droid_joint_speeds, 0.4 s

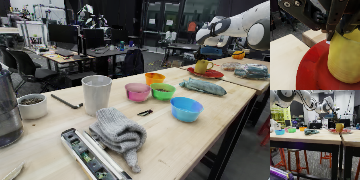R joints -27 40 -11 -67 8 139 -1, 713 -499 96, 41 -30 -86, -60 -80 0, 11. Camera 118 571 295, 71 -58 -39, -60 -80 8

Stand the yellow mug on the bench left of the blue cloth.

[-0.01, -0.03, -0.01, 0.19, -0.01, -0.22, 0.01, 1.00]
